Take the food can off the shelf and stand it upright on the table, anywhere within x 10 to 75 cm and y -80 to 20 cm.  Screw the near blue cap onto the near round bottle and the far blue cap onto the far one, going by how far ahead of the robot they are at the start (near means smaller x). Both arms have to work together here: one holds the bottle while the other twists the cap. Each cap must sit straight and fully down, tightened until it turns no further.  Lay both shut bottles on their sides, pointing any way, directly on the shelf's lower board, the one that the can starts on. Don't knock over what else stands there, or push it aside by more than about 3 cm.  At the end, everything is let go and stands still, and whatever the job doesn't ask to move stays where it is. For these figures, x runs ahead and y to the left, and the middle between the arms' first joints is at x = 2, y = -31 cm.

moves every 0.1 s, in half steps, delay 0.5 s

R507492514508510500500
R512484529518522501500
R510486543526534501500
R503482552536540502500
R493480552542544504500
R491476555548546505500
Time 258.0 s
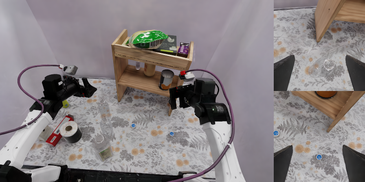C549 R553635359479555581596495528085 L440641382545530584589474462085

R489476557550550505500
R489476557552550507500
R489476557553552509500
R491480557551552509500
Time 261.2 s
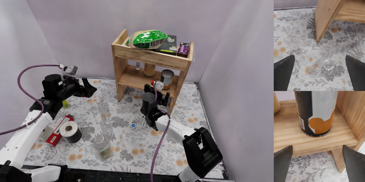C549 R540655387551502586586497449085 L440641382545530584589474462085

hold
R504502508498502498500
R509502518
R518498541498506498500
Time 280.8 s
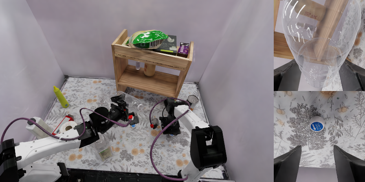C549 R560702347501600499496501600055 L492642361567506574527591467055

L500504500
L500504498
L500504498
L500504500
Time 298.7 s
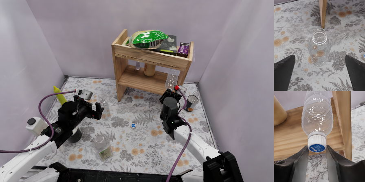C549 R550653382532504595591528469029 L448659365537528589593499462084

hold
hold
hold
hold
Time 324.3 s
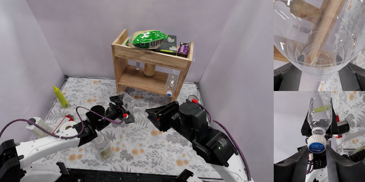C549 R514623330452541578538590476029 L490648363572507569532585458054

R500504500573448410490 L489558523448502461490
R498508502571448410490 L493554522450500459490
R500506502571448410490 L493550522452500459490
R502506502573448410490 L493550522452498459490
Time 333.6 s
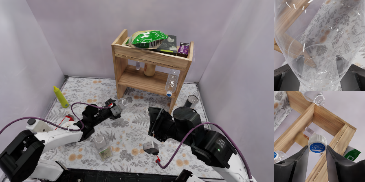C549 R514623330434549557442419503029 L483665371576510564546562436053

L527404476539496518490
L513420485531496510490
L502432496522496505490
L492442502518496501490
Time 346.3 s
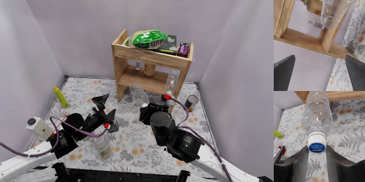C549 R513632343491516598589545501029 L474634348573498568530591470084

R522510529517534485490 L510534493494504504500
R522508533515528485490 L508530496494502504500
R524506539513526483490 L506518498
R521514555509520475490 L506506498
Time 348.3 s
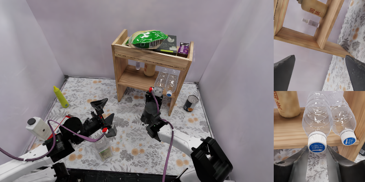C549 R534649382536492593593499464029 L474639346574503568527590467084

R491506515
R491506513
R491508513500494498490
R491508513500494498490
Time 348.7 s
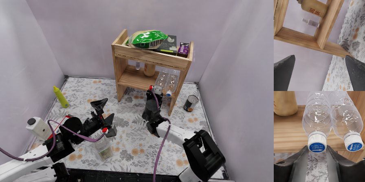C549 R535654386536492593593497464029 L474639346574503568527590467084

R491508511500494498524
R492504506500496498524
R494502504498498498523
hold
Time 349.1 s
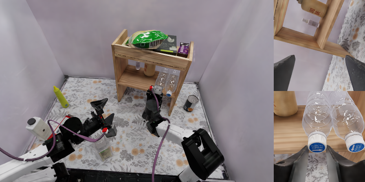C549 R535654386536491593593498464029 L474639346574503568527590467084

hold
R502496500
R502496500
R503494488500504500500
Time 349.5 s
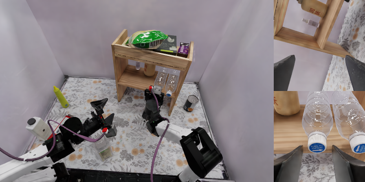C549 R533655388533491594594498467052 L474639346574503568527590467084

R505492476500508500500
R497488450500508500500
R488484429500506500500
R488486433
R494490430
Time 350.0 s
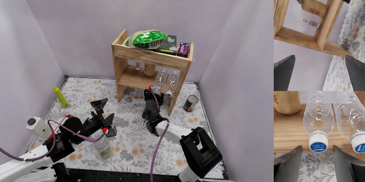C549 R534655388533492594594497466052 L474639346574503568527590467084

R501498438498506500500
R501508444498506498500
R497506446
R501504452
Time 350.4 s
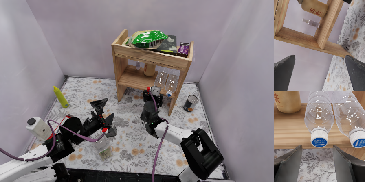C549 R530653382533491594594497467052 L474639346574502568527590467084

R504502456
R504500460
R504500464500502502533
R504502468500500502533
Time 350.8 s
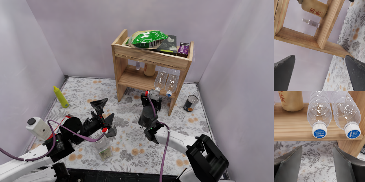C549 R528652375534491594594496465052 L474639346574502568527590467084

R502504468500500502525
R500506468
R500508470
R503508476
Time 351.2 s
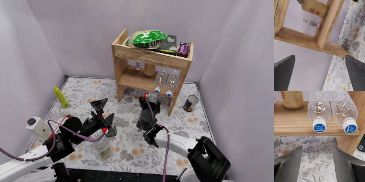C549 R527651372535491593594496465059 L474639346574502568527590467084

R509508479
R511506483
R509506483
R509506483
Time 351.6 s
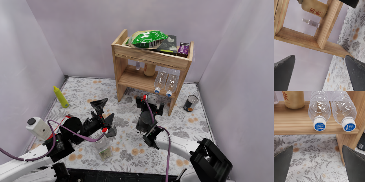C549 R525650369534491594594497466084 L474639346574502568527590467084

R507504486
R504502492
hold
hold
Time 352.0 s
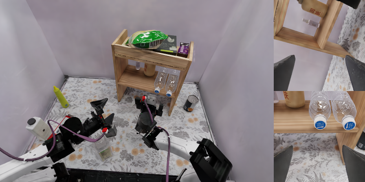C549 R526651369534491594594497465084 L474639346574502568527590467084

R500504500
R500504500
hold
hold
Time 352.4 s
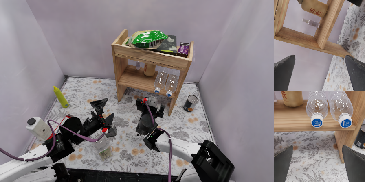C549 R527651367535491593594498465084 L474639346574502568527590467084

hold
hold
hold
hold
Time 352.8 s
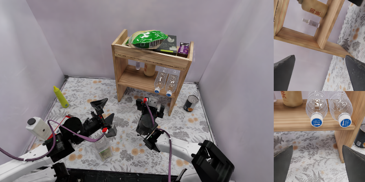C549 R527651367535491593593497465084 L474639346574502568527590467084

hold
hold
hold
hold
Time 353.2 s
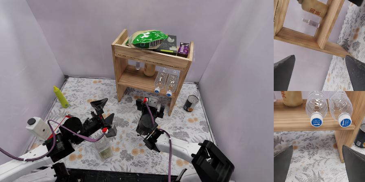C549 R527651367535491593593497465084 L474639346574502568527590467084

hold
hold
hold
hold
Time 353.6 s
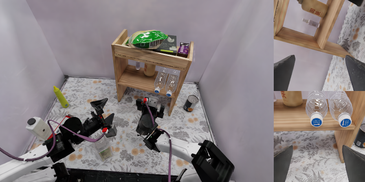C549 R527651367535491593593497465084 L474639346574502568527590467084

done
